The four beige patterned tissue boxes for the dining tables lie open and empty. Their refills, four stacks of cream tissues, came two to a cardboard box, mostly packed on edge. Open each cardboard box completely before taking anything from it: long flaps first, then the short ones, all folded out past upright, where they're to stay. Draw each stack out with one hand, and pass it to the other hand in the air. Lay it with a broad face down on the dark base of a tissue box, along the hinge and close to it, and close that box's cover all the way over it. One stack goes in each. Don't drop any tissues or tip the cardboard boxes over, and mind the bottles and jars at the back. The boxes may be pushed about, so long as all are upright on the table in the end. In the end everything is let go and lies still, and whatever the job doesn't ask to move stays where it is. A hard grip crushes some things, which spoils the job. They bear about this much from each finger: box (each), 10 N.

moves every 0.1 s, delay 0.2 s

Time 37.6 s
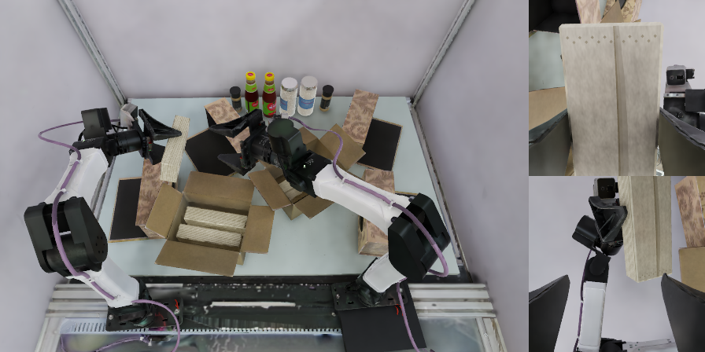C560 R469666374423531555515594469085 L432682385576539552537408515070

R545551495477506468500 L464507482498501520490
R551545496477507467500 L456504484500500523490
R555544498476508465500 L451505485501500525490
R556553495474508464500 L450510484501499526490
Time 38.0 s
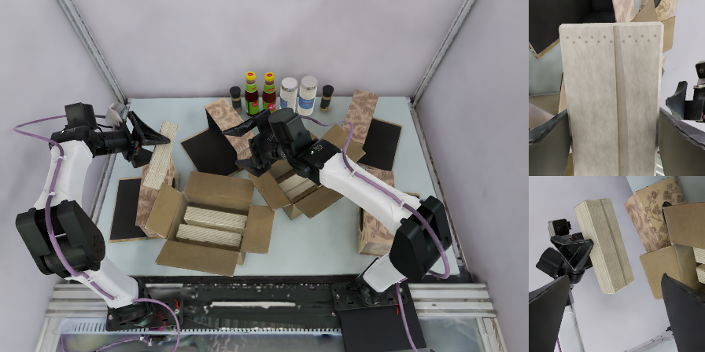C560 R478670375434553554531584456085 L423683380567553552556418513070

R544559492476506469500 L465510487499500518490
R545566490474506468500 L465511487499500519490
R548565489473506467500 L463508487501500520490
R552558492473508465500 L456510488503499524490
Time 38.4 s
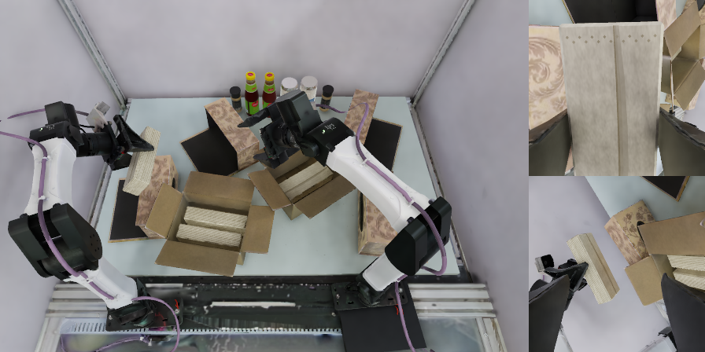C560 R488672376449569551543572445085 L412687377554566552572431512070

R556556492473508464500 L451511487504499526490
R558559487472508463500 L451514486505499528490
R548554484475506470500 L465512488503499520490
R550554482475506469500 L465517489503499521490
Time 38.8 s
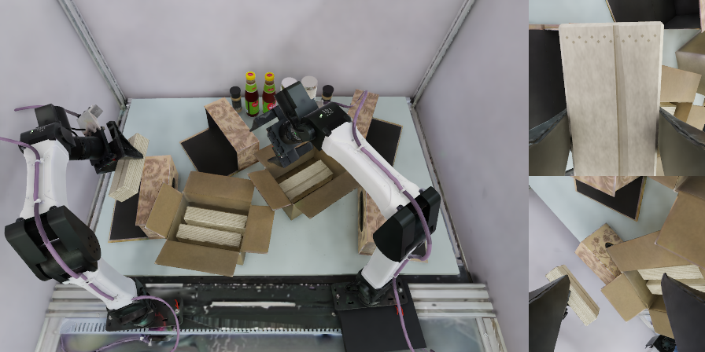C560 R497678380469584545552554434085 L400690374539575554585449509070

R548552481475506470500 L465519494503499521490
R547548484476507470500 L464521494504498522490
R545548484477506471500 L465518496504498520490
R540541481479505476500 L471510499505497515490
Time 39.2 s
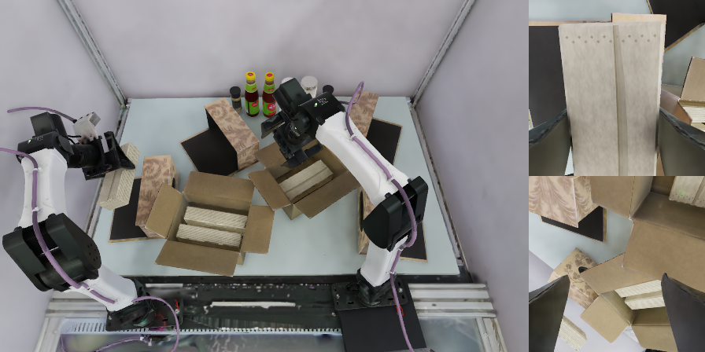C560 R504685380486592536556537426085 L394696370526580554593465507070

R537536480481504478500 L474507502505497514490
R534532481482504480500 L477507502505497512490
R532531482483504480500 L479508501504497512490
R530532482482504481500 L480507501504497511490
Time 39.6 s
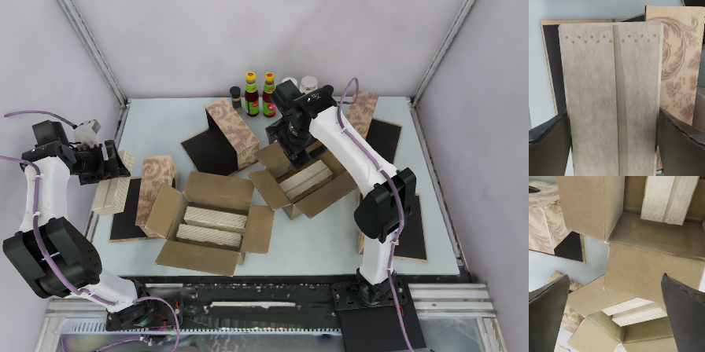C560 R509690380498596529557525422085 L389700369517582555597476506070

R530532482482504481500 L480505501504497510490
R530530482483505482500 L481504502504497510490
R530529482483505482500 L481504502504497509490
R530528481484505482500 L482503502504497509490
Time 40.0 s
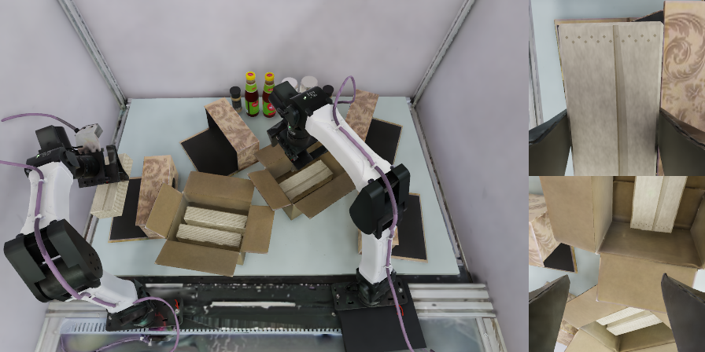C560 R511693380505597526558518421085 L387704368511582556598482506070

R527525481484504484500 L484501502503497507490
R525523481485504485500 L486499502503497506490
R524520481486504487500 L487497502503497505490
R524520482486504487500 L488497502503497504490
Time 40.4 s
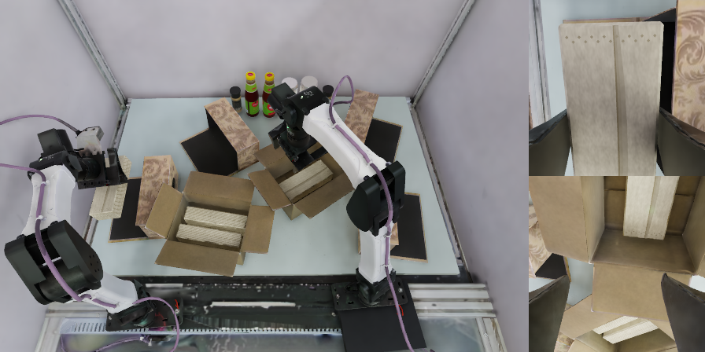C560 R513695380509597523558514420085 L385705368508582557599487505070

R523520481486504487500 L489497501503497503490
R523520481486504487500 L489498501502497503490
R521518482487503489500 L490498501502497503490
R518512482489502491500 L493498501501498502490
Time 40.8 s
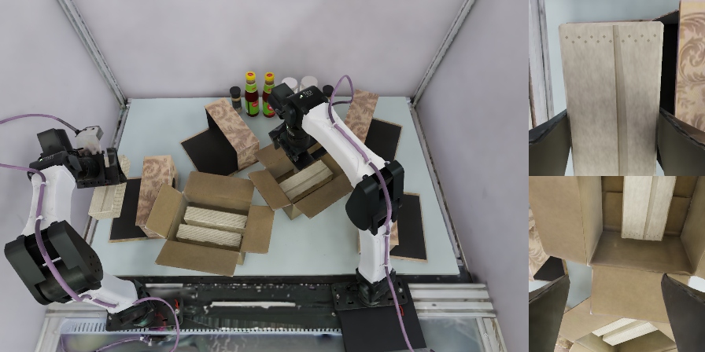C560 R514697380512597521557511419085 L384705368507581558599488506070

R514505484492501494500 L496499501
R510501485494500495500
R507501488495500497500
R504501492497500498500
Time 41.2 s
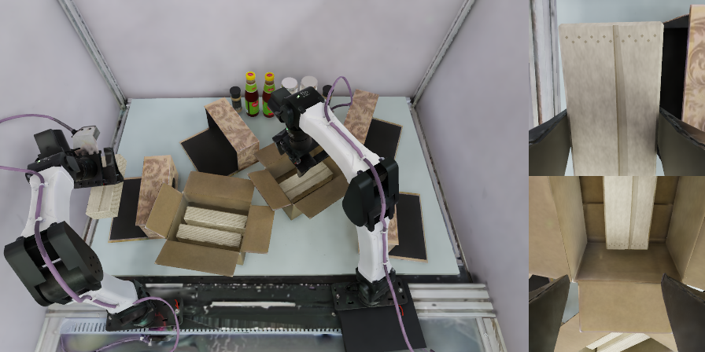C560 R517700378518597515556502417085 L382705368504581559599490507070

R501501495
R500501498
hold
hold
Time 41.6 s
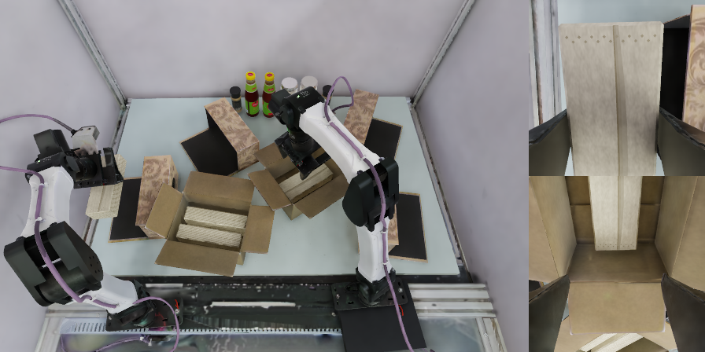C560 R518700376520597512556499417085 L382705368504581559599490507070

hold
hold
R498499501
R498499501
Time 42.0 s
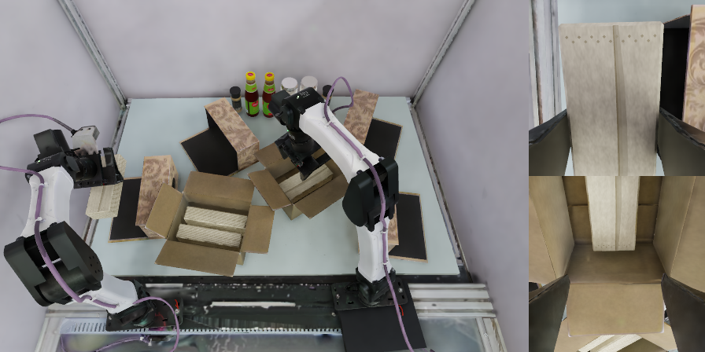C560 R519700376521597511556498417085 L382705368504581559599490507070

R498499501
R501508503
R504518506
R503529506
R501531507503500502500
R499531509505500503500
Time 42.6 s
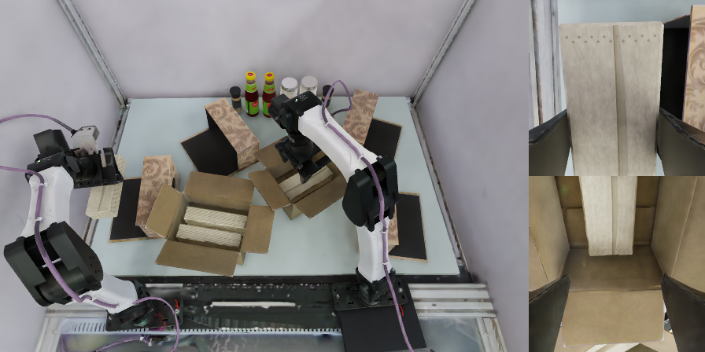C560 R520707375523597508555494417085 L382705368504581559599490507070

R498530510506500504500
R497529512506500504500 L503513501500500498490
R496529513506500504500 L506525502500500496490
R496525513506500504500 L509538502500500495490
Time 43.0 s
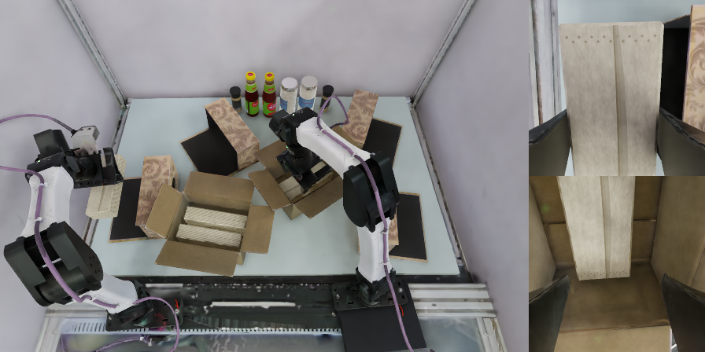C560 R521720374524597507555492417085 L382705368504581559599490507070

R496524512505500504500 L512547502499500493490
R497515511505500503500 L512548504499499492490
R498507510504500503500 L513547507500499491490
R498502509503500502500 L514546507501499491490
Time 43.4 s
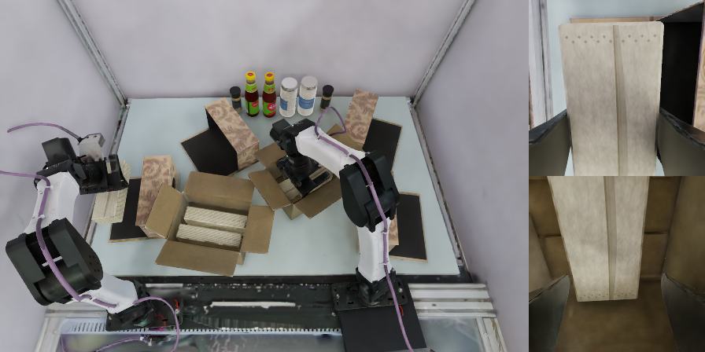C560 R520728374522597510555496417085 L384715367506582557599487507070

R499500507 L516545507501500491490
R500500505 L515537506501500493490
R501500504 L513528506502500495490
R501504504 L511517506502500496490
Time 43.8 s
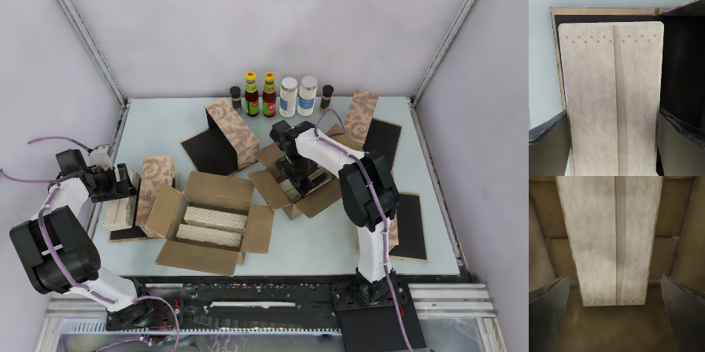C560 R519728376521597512555498417085 L385728368511582556598481509070

R500508503 L510510505502500496490
R500512502 L510509503501500496490
R500517500 L511509501499501496490
R500520500 L511510499499501496490
